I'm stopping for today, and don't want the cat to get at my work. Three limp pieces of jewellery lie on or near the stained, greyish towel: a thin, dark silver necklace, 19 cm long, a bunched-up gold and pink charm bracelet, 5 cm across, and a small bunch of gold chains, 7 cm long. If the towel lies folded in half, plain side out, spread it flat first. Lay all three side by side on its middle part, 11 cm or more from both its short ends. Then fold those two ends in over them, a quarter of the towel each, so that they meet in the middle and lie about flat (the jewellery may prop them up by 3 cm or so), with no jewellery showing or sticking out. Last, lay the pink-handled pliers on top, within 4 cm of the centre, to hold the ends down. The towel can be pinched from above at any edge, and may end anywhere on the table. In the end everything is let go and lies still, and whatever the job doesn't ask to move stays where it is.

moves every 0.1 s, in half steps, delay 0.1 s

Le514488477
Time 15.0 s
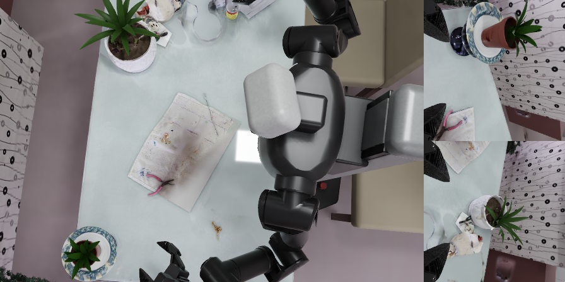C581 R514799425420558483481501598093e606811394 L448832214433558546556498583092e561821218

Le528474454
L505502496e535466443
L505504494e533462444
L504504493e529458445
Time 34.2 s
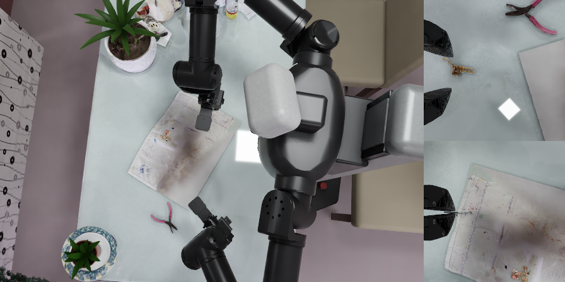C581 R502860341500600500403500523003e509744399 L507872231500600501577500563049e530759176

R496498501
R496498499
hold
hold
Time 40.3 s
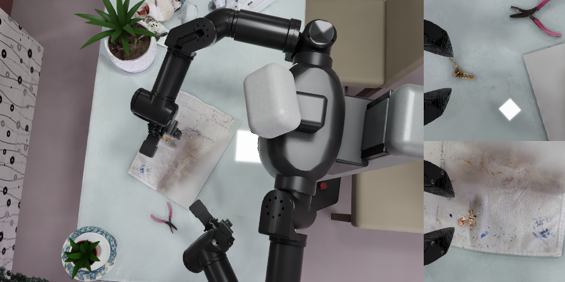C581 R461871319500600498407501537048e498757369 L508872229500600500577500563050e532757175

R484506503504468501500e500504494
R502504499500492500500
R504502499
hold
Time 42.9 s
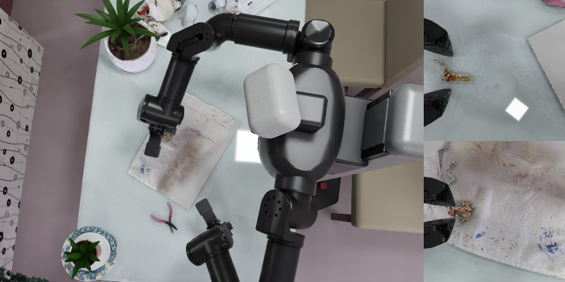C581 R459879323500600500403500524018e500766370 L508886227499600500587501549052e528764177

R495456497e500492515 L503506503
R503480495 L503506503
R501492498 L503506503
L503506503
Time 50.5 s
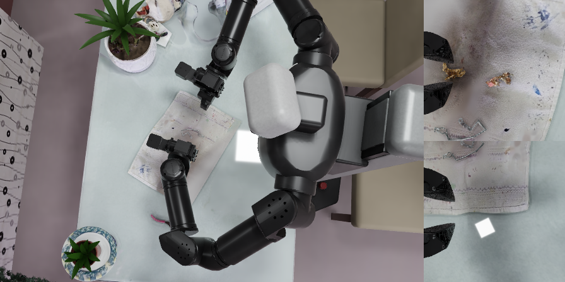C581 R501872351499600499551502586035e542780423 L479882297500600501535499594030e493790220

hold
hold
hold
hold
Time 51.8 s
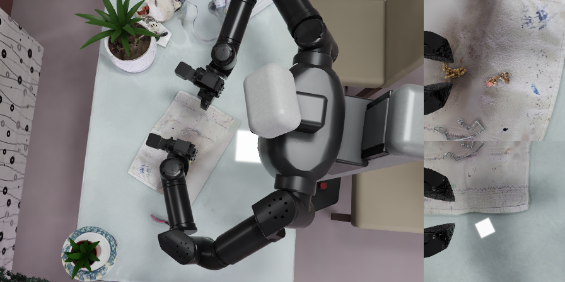C581 R500872351499600499551502586035e541779423 L479881297501600500535499594030e492789220

L484432490501508502506
L472420477501510502506
L440446447501510504500
L421480426501510504500e494450466
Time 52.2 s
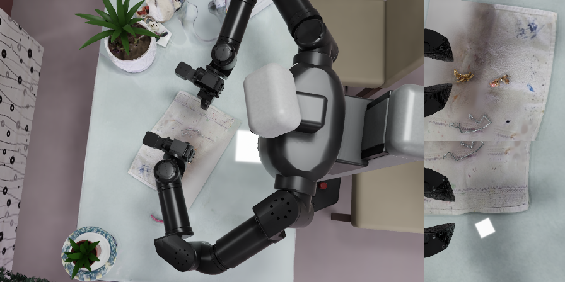C581 R500872351499600499551502586035e541779423 L476869293501600501542499591035e491783217

L411504408499506502500e498460473
L411510406498506501500
L421512413498506501500
L425508425499504502500
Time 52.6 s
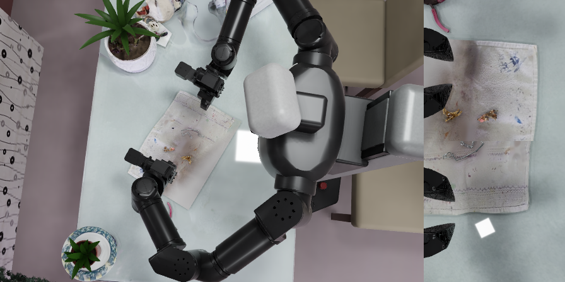C581 R500872351499600499551502586035e541779423 L460870276501600501549499587036e490776213

L448504447500502500500
L464502463500502500500
L481500485
L493498498
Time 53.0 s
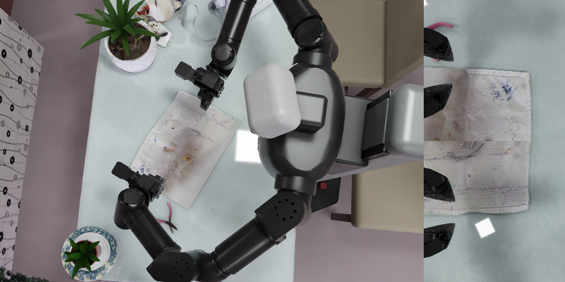C581 R500872351499600499551502586035e541779423 L451871266501600500551500586036e489774212

L499498504
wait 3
L501518502
L502536501500498500500
L508546498
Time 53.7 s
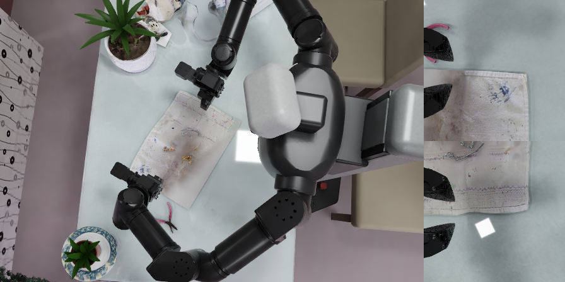C581 R500872351499600499551502586035e541779423 L450873266500600500551500586036e489775213

L508546498
L508542498
L506538498
L503526497
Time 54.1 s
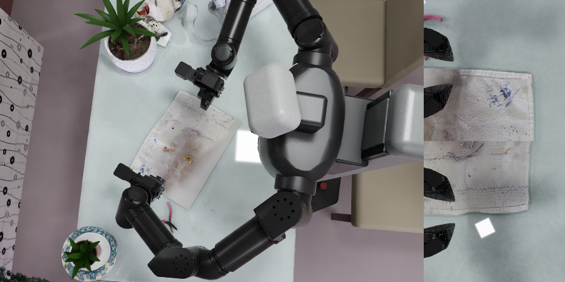C581 R500872351499600499551502586035e541779423 L450881266500600500551500586036e489778215

L503516497
L503508497500498500464
L503506497500498500464
L503504497500500500473
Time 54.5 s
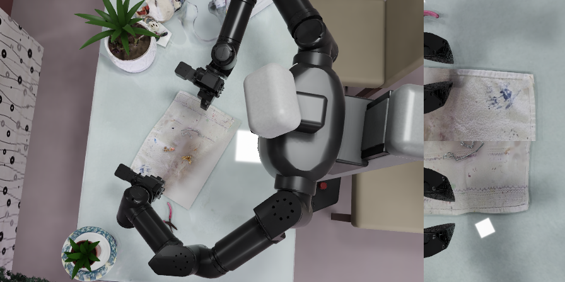C581 R500872351499600499551502586035e541779423 L450883266500600501551499586018e490779215

L501502498500500500492
L503502495500500500494
L503502495500500500494
L501502498500500500494
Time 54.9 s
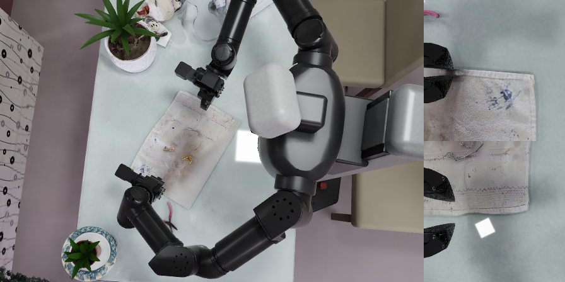C581 R500872351499600499551502586035e541779423 L451883266500600501551499586007e490779215

hold
hold
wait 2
L501478504
L504458505
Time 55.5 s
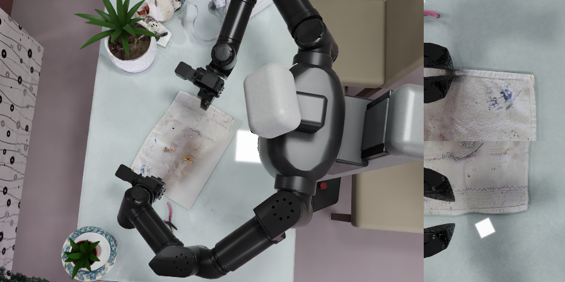C581 R500872351499600499551502586035e541779423 L451883266500600501551499586007e490779215

L502434514
L506422519
L509422529
L512426532
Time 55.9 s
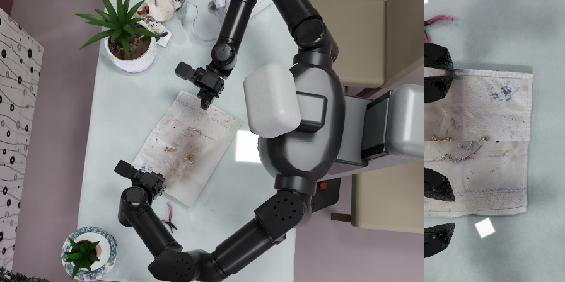C581 R500872351499600499551502586035e541779423 L453870269501600501550499586007e490775212

L519434540
L524440545
L529450554
L533460561
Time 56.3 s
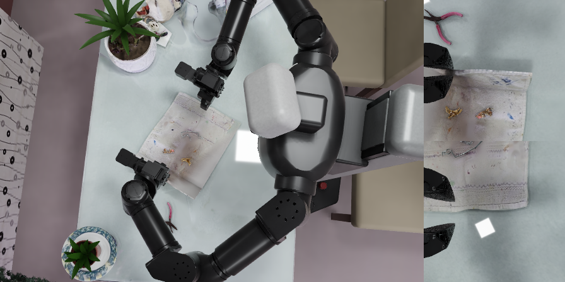C581 R500872351499600499551502586035e541779423 L458858278500600501550499587007e488771212

L538480568
L540498569
L542520569
L543536564
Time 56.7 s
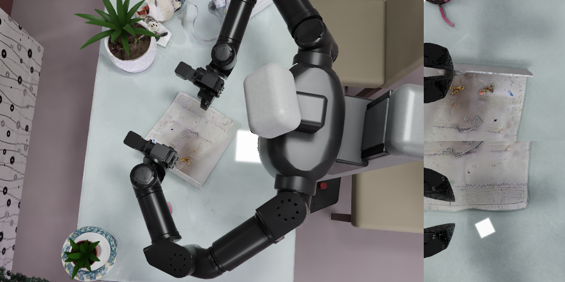C581 R500872351499600499551502586035e541779423 L465854291499600501550499587007e486772217

L538550555e486512544
L534558548e489512545
L526566536
L523572533
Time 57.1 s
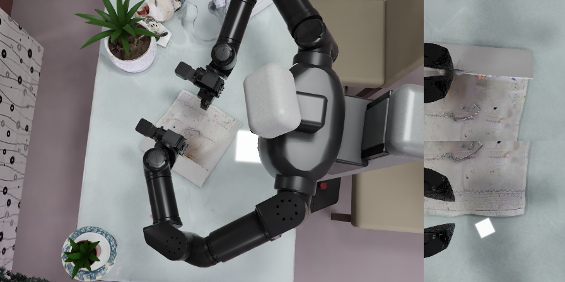C581 R500872351499600499551502586035e541779423 L471865302499600501550499586007e484776226

L522566525
L516556518
L507530508499500498521
L504510501498500499521
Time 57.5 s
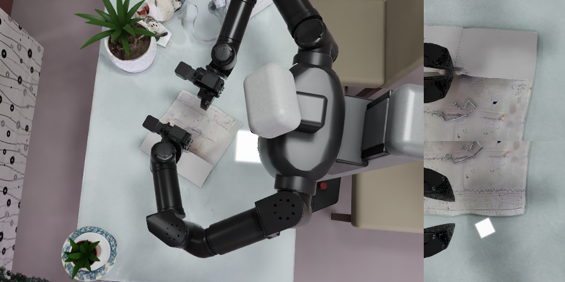C581 R500872351499600499551502586035e541779423 L474876307500600501551499586008e485782231

L500502500498500501517
L501500502500500500507
hold
hold
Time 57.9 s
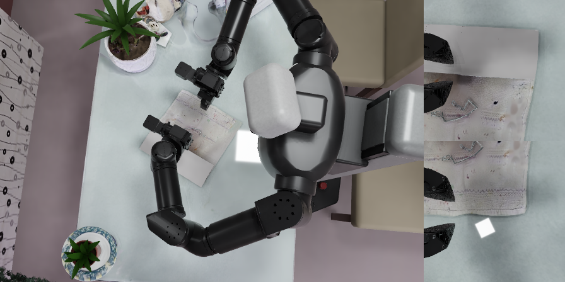C581 R500872351499600499551502586035e541779423 L475877307500600501550500586026e485782232

hold
hold
hold
hold
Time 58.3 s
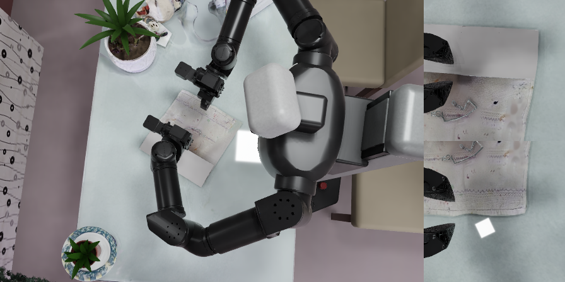C581 R500872351499600499551502586035e541779423 L475877307500600501550499586026e485782232

hold
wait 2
R503518497500502500500 L501476496500504500500
R505534494500506500500 L500452494500508500500
R510544497 L487446456501514502540
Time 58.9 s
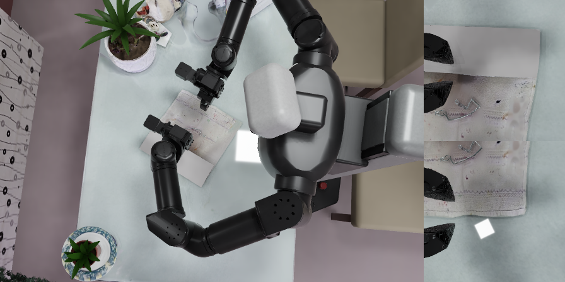C581 R500874350498600499552502585035e541780422 L476874306501600500552499585026e485781230

R510544497499504498500 L480450420501518502540
R506540500 L474476389501516502540
R504534501 L474496380501516502523
R502522501 L477506369498514501511
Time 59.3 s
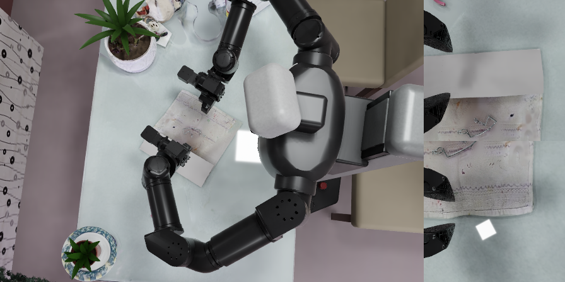C581 R501882349499600498554502584035e541783421 L472868290501600501563499578069e486774219

R502514501 L476506374501514502500
R501506502502500499465e491494499 L476506374501514502500
R501502502502500499465e491492499 L478506373500514500500e547494433
R498500501501498502474 L480506374500516500500e550494439
